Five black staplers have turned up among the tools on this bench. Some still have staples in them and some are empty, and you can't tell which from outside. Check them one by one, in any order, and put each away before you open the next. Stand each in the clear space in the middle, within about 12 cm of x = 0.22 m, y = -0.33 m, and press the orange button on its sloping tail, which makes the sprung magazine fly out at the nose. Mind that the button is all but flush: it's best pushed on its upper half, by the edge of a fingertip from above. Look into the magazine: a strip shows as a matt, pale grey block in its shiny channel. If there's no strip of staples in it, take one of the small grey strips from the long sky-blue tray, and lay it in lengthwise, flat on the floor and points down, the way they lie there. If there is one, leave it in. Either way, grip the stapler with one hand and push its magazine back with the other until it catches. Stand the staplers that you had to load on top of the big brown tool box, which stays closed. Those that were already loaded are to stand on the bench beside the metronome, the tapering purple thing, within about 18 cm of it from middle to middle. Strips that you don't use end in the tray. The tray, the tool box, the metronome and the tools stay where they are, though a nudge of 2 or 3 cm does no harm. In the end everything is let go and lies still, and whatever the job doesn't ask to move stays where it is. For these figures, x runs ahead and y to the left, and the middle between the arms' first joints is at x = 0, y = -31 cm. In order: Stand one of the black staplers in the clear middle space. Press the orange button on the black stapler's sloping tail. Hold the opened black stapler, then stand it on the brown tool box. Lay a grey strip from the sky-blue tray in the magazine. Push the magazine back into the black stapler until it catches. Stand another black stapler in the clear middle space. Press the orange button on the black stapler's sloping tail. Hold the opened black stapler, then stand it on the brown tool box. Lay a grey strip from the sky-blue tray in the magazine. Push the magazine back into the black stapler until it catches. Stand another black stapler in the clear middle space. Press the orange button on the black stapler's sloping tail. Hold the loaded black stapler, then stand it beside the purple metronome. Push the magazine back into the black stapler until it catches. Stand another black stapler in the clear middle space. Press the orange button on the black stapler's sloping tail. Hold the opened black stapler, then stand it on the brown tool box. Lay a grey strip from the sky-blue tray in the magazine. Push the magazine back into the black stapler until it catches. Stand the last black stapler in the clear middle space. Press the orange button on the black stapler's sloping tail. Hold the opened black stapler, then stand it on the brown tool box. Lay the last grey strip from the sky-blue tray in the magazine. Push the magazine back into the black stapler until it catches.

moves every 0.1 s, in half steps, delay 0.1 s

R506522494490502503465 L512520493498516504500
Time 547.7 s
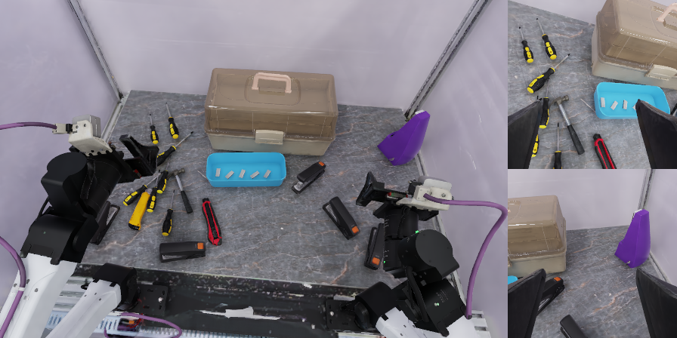C556 R576631335521488597598501479089 L436636356513518598594467493088

R511542487478504503465 L525538484497530508500
R519564481468506508475 L537554477495544514500
R522572474463508511500 L546552471497554516500
R526572470463510515500 L552550468499560518500
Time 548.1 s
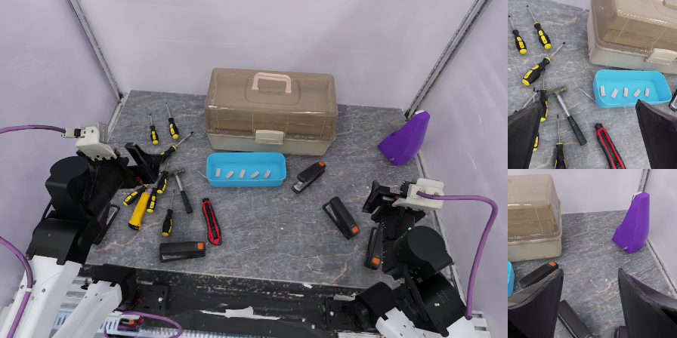C556 R578639334523499597597498477054 L438643355522522595594469485088

R520572469461506517500 L554552466501562518500
R518576469461506519500 L558554464503564520500
R516576467459504519500 L558552464505564520500
R510576469459502519500 L556550464507564520500
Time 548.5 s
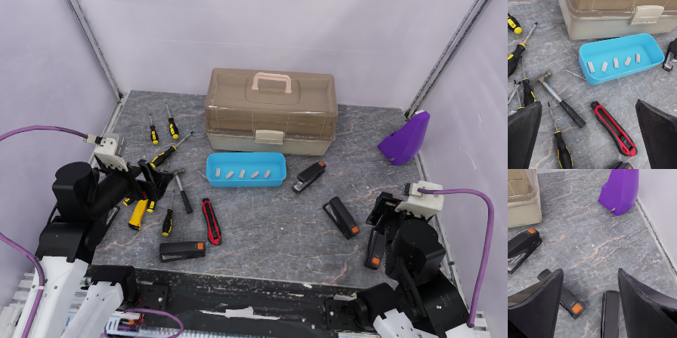C556 R583651330529520593596497471054 L444653351544528585589475462088

R508576471459502521500 L552550464507562520500
R504576474459500521500 L550554467507562520500
R502576474461500521500 L550556467509562519500
R500578476461498521500 L550558465509562519500
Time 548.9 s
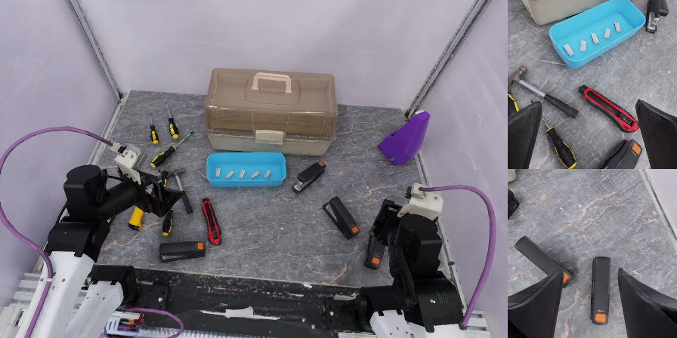C556 R587664326533542584594497465054 L451662347563533571578482440088

R499582478461498521500 L548558465511562517500
R495564484471496516500 L538536471513548513500
R495564486473494512500 L536532471513544511500
R495554488479494509500 L534524474515540509500
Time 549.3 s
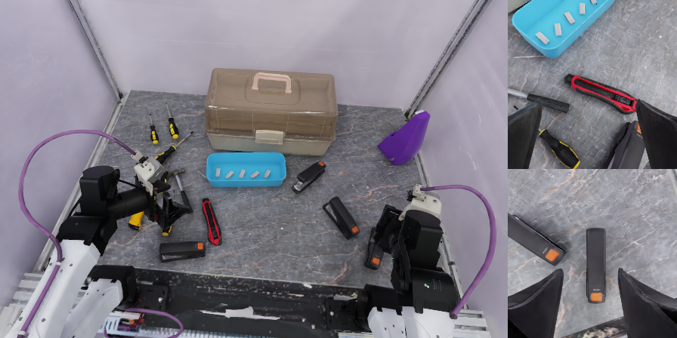C556 R589675322531560574592500461054 L456671343574538555563489423088

R501552490480496507500 L534526474513540507500
R503544492482496507500 L529524478508534505500
R500534496488494505500 L525520482508532505500
R498526500494494502500 L523514484510528503500
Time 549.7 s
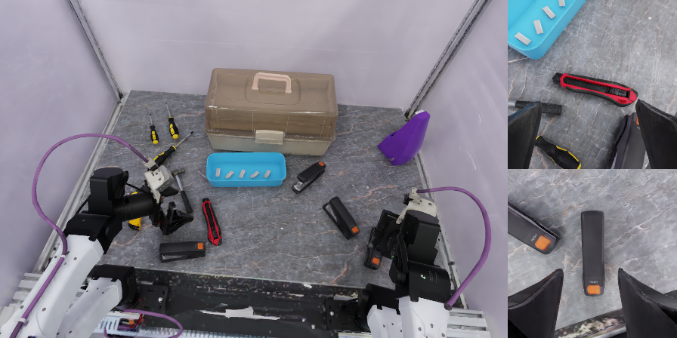C556 R590682320529568567592500460054 L459676341579541545552493415088

R496522500496494500500 L523512482510528503500
R498518504 L523510482510526501500
R500514506 L523508484510524501500
R502514506 L521510485508524499500
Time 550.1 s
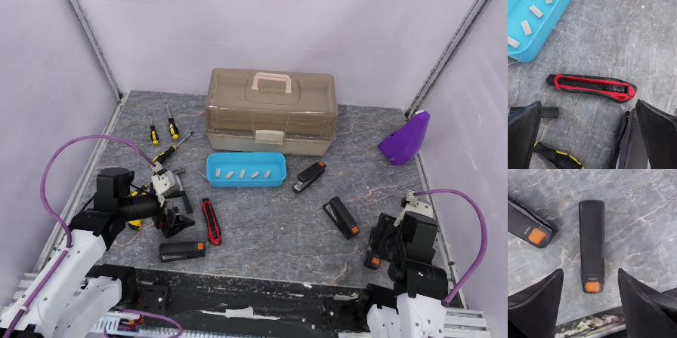C556 R589686319527572564592500461054 L461679339582542539545496411088

R503510508502496498500 L521508485508522499500
R503502512506496498500 L517502489508520497500
R505494514506498498500 L515496491508516497500
R505494514506498498500 L514494493508514495500
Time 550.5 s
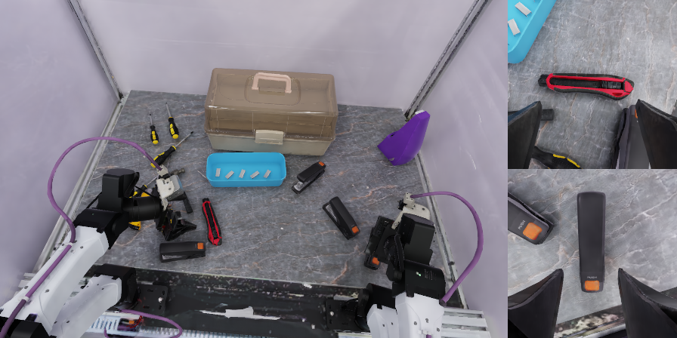C556 R589689318527573563592500461054 L462681338583544534539497408088

R503494514506498498500 L514490493508510495500
R503494514506496498500 L514490493508510495500
R503494514506496498500 L514490493506510496500
R503496512506498498500 L510490493506508496500
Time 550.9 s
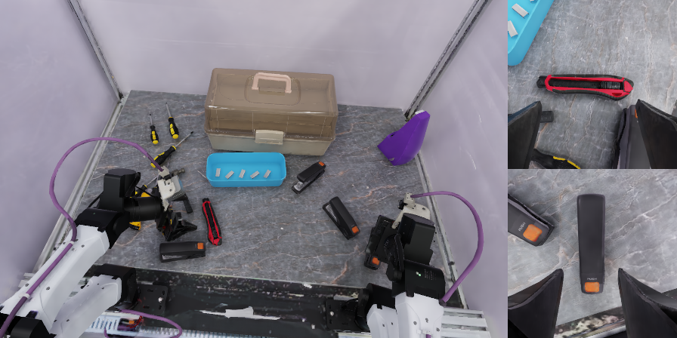C556 R589689319527572564592500461054 L463682338584544533537498407088

R503498508 L506492496504506498500
L504496498
hold
hold
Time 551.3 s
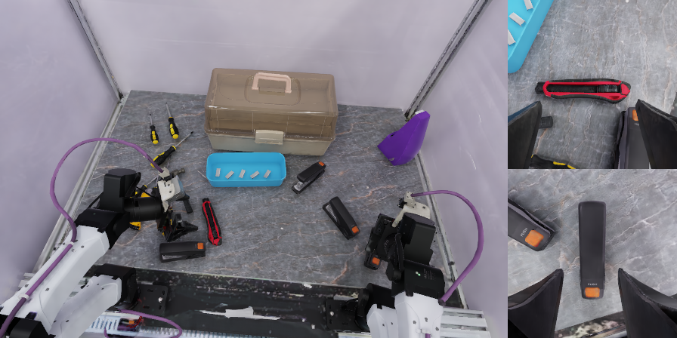C556 R590688320527571565592500462054 L464681337585542531534499406088

hold
hold
R502514500
R506530502
R506544504
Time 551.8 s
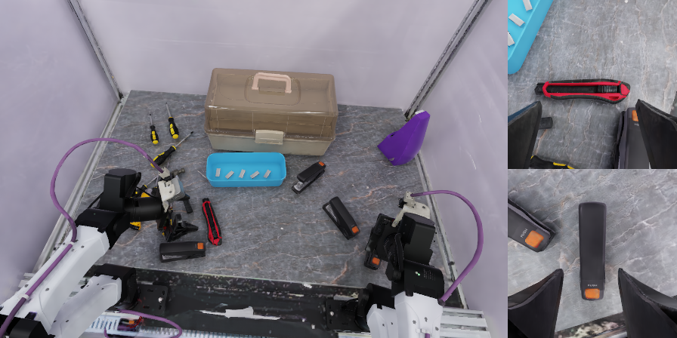C556 R590690320527571565593500462054 L464681337586542531534499406088

R507542508
R505530514
R507520516
R507510514
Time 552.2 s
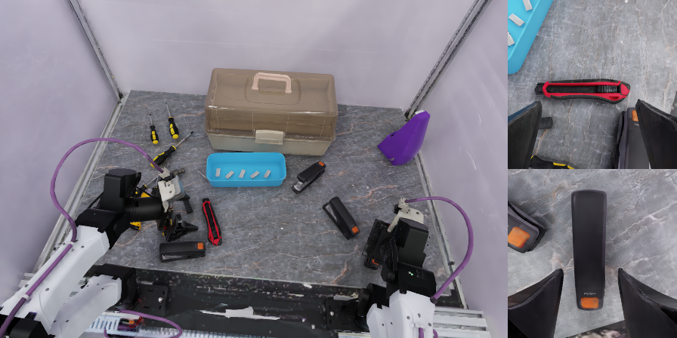C556 R590697320526573564593500462054 L464681337586542531534499406088

R505510512
R505510510
R503514508
R502516506
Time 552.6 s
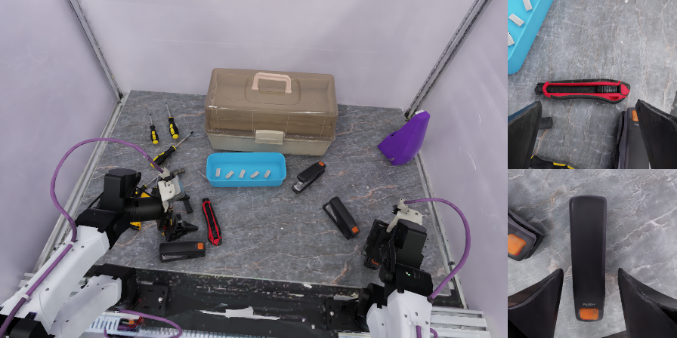C556 R591700321527571565592500462054 L464681337586542531534499406088

R502516506
R502510506
R502504506
R502498506
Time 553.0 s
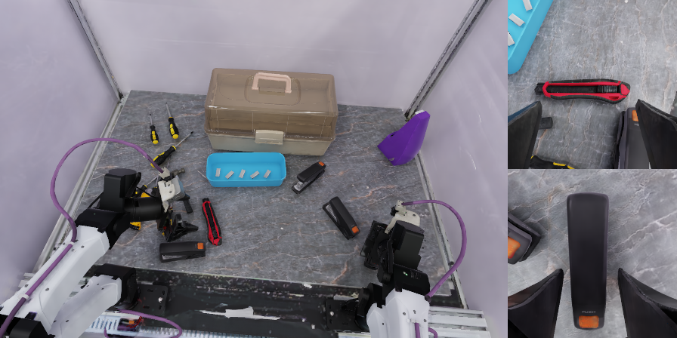C556 R591702322527571565593500462054 L464681337586542531534499406088

R500498504
hold
hold
hold
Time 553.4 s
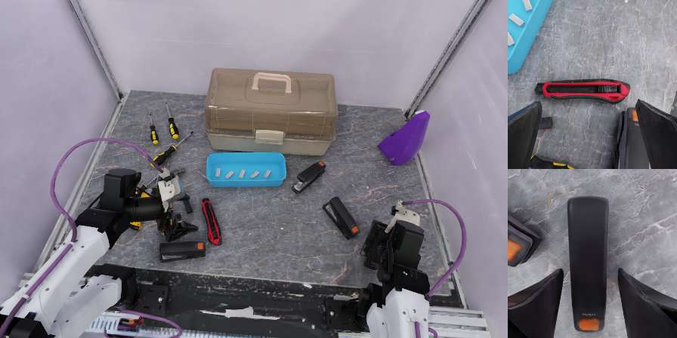C556 R591702322527571565593500462054 L464681337586542530534499406088

R500500500498502502460
R500500500498502502460
R500498500498502500460
R500498500500502500472
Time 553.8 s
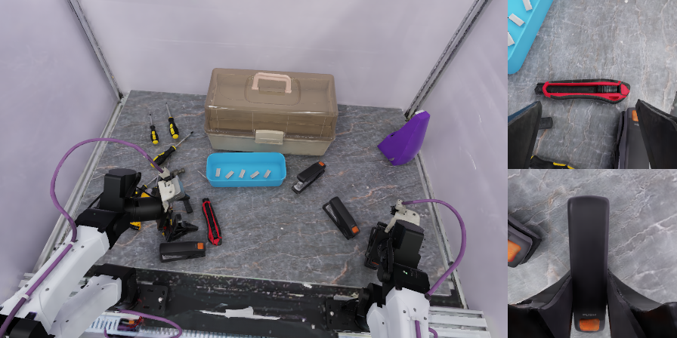C556 R591702322527571565593500462029 L464681337586542530534499406088

R500498498500502500472
R500498498500502500472
hold
hold
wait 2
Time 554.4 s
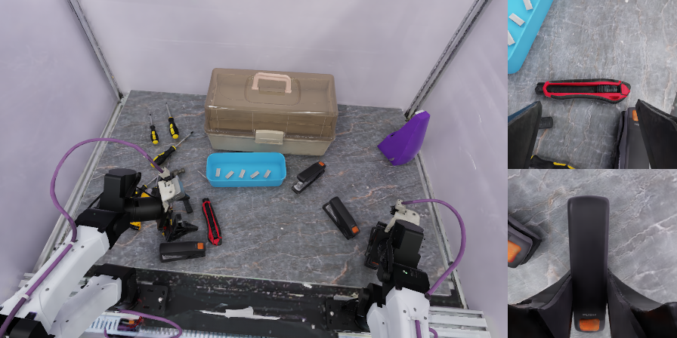C556 R591702322527571565592500462029 L464681337585542531534499406088

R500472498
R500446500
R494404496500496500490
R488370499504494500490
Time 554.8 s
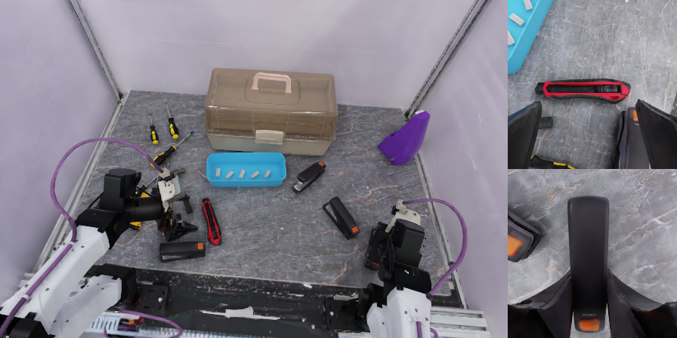C556 R591700321526573563592500461029 L464681337585542531534499406088

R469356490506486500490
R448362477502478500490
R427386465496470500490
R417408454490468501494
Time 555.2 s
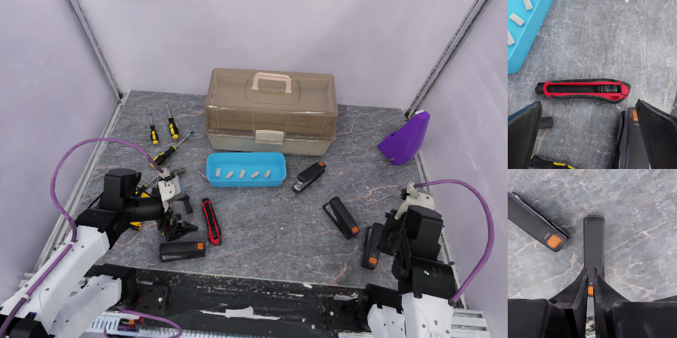C556 R585676322521568571596501470003 L464681337585542531534499406088

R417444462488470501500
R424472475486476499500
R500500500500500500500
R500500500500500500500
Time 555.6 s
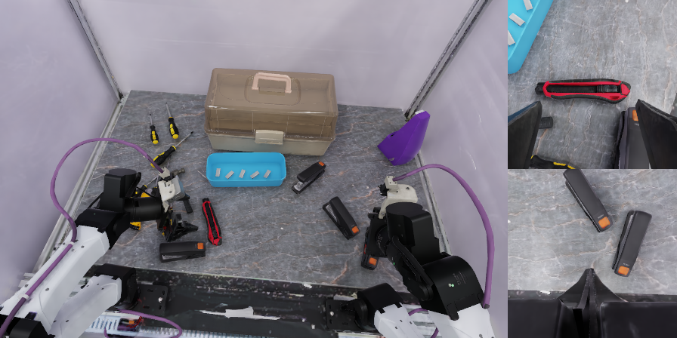C556 R569665317501569572600502497000 L464681337585542531534499406088

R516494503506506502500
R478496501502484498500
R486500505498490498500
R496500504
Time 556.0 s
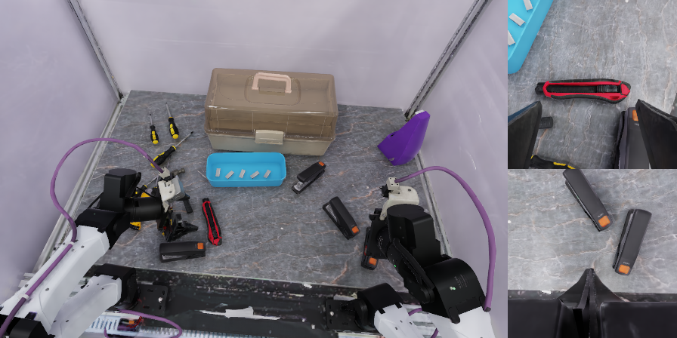C556 R570665317502568573600503494000 L464681337585542531534499406088

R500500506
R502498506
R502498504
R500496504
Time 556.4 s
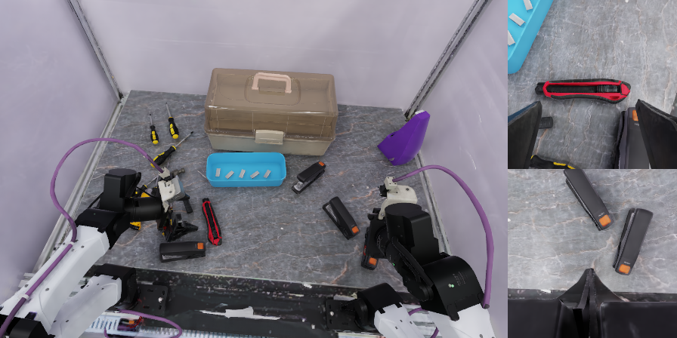C556 R570665317502569572600503494000 L464681337585542531534499406088

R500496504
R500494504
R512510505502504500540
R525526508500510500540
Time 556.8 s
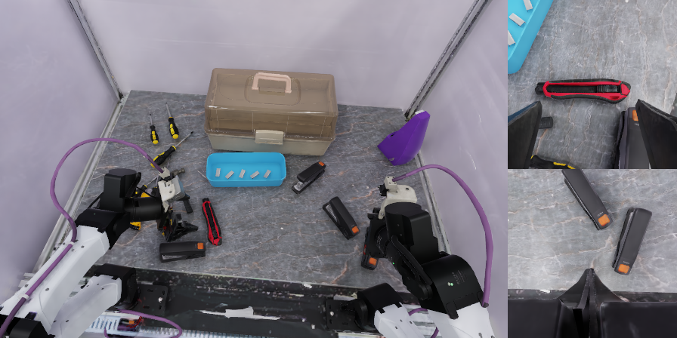C556 R570665317503569572600502494003 L464681337585542531534499406088

R541548511500516498540
R549572511496518498516
R539570509496512498512
R531562512498508500506
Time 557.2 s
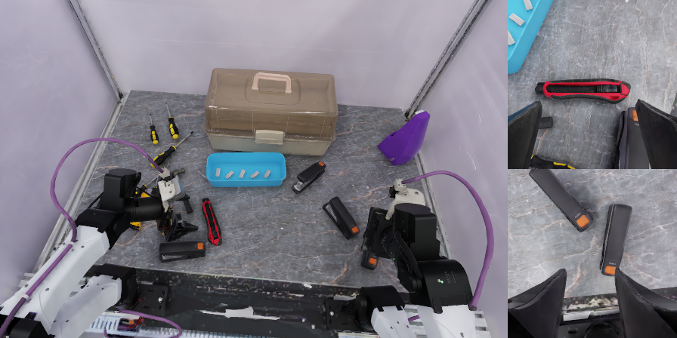C556 R579672318514571569598500479051 L464681337585542531534499406088

R523552516502504500500
R521550517504504500500
R519544513504504500500
R511534513504502500500
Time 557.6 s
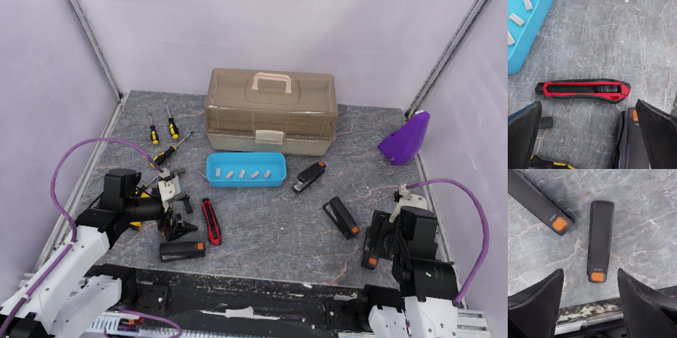C556 R584680319520572566596499472054 L464681337585542531534499406088

R505530512
R503530510
R502532506
R500532504502498502500
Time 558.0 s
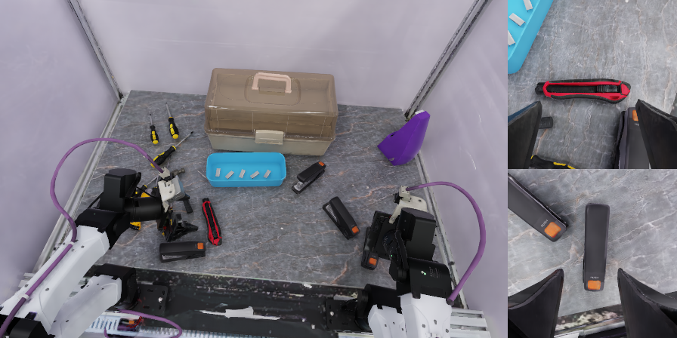C556 R586683320522572566595499470054 L464681337585542531534499406088

R498530504
R498530504502498502500
R498526504
R496520504
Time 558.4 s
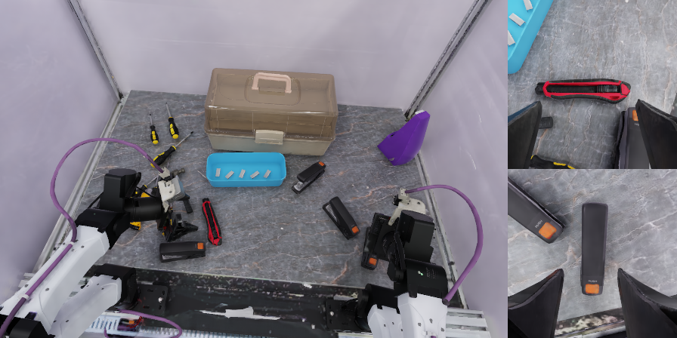C556 R587686320522572566595499470054 L464681337585542531534499406088

R496516502
R496514502
R496516500
R496516500
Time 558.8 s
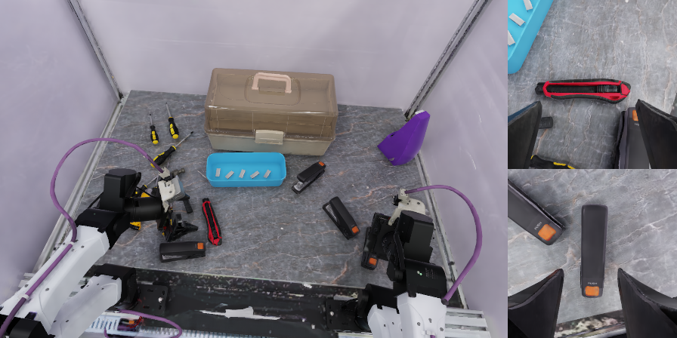C556 R587687321522571567595499470054 L464681337585542531534499406088

R496514498
R496506500
hold
hold
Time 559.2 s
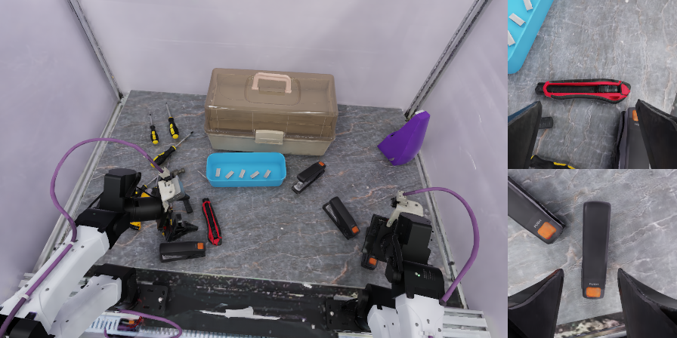C556 R586688320521571567596500470054 L464681337585542531534499406088

hold
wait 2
R504516500500504500500
R510530501500508500500
R512544503500508500500
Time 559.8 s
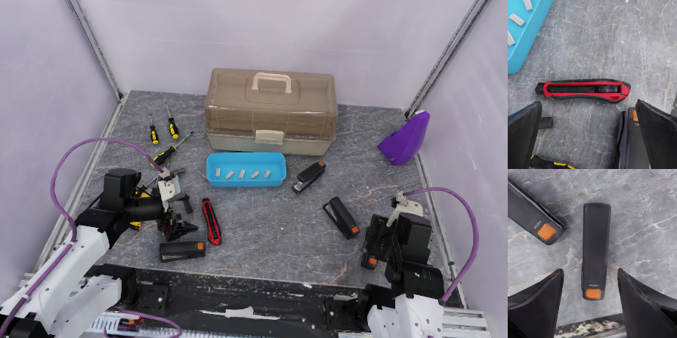C556 R586690321521571567596500470054 L464681337585542531534499406088

R511542507502508500500
R511532511504508500500
R511522513506506500500
R511512513506506500500
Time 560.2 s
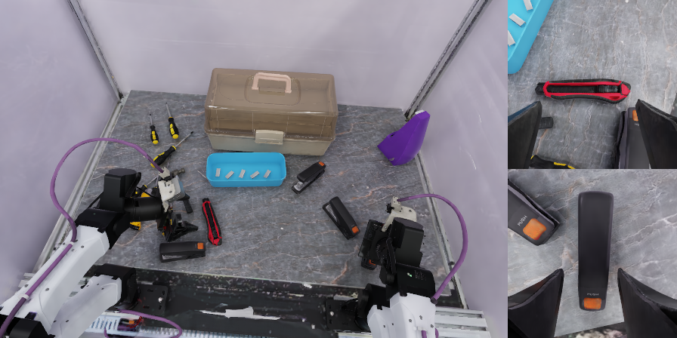C556 R587697320521573565595499470054 L464681337585542531534499406088

R509512511504506500500
R507512510
R504516506
R504518506
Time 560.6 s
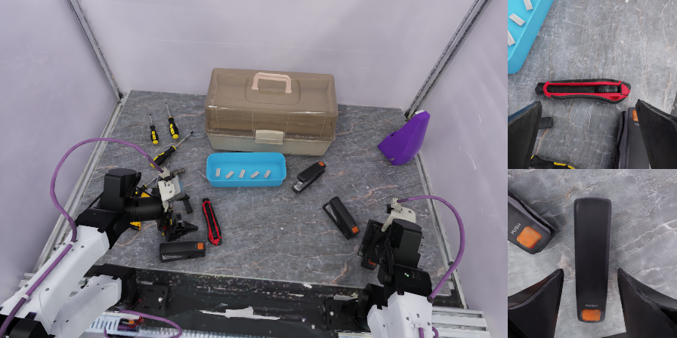C556 R588700322522571566595500469054 L464681337585542531534499406088

R504518506
R504512504
R502506504
R502500504
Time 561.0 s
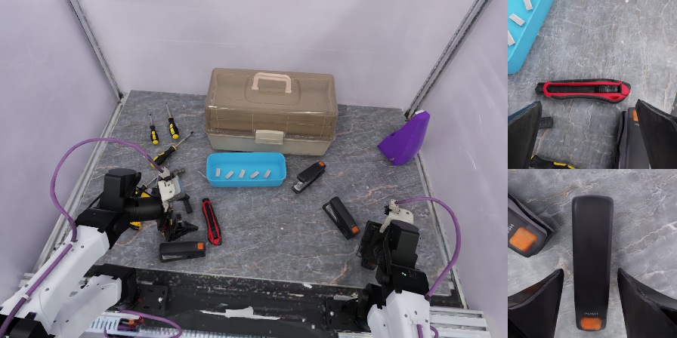C556 R588702322522571566595500468054 L464681337585542531534499406088

hold
R504502500
R504502498
R504502498
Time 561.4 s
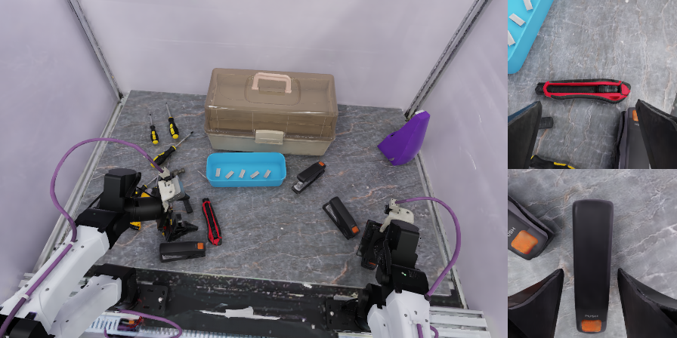C556 R588702323522571567595500468054 L464681337585542531534499406088

hold
hold
hold
hold
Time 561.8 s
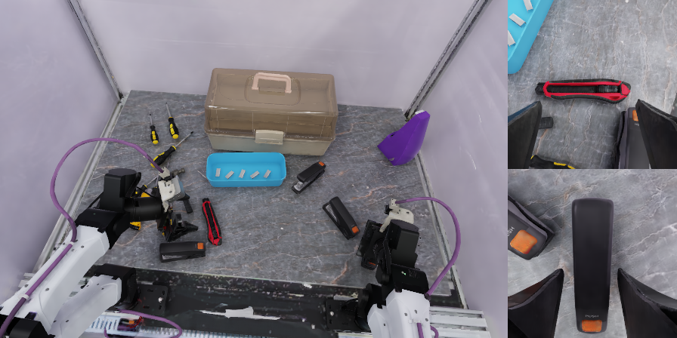C556 R588702323522571566595500468054 L464681337585542531534499406088

R502500500500502500460
R502498500500502500460
R502498500500500500460
R500498500502500500472
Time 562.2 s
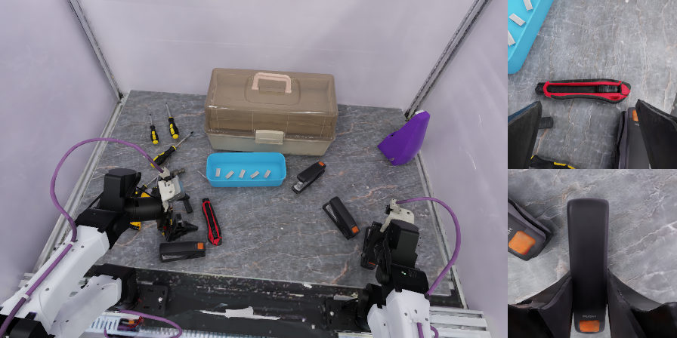C556 R588702323523571566594500467029 L464681337585542531534499406088

R500498500502500500472
R498498500500498500472
R498470500
R498444500
R492398495502496500490
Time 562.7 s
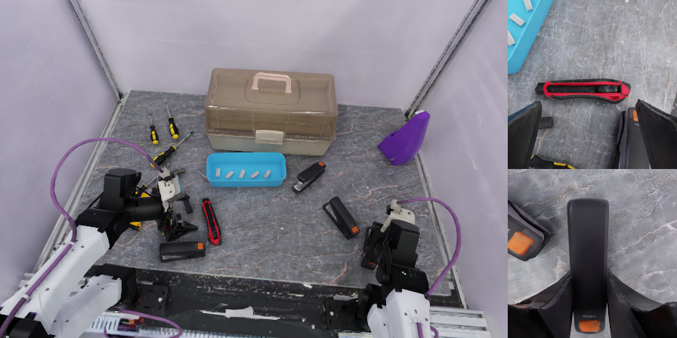C556 R588702322523572565594500466029 L464681337585542531534499406088

R488356495504492498490
R475338482506486498490
R461344463502480500490
R437368452496470500490
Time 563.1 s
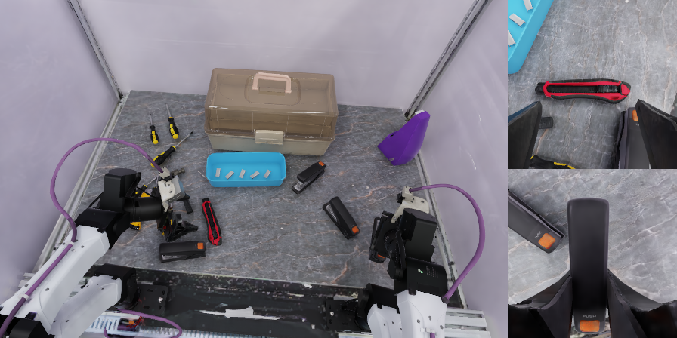C556 R587682322523569569595500468029 L464681337585542531534499406088

R420384447492462503490
R409414462492458501490
R418440475490466501490
R431460487492476499490
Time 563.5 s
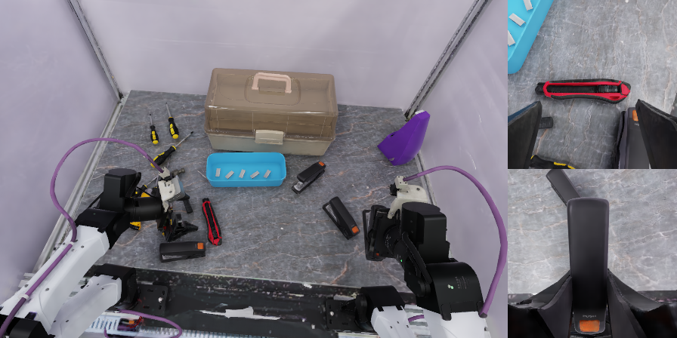C556 R573664317504569572600501494029 L464681337585542531534499406088

R438468500496484498490
R437464512504486500490
R439464520508486501490
R434466527508482501490
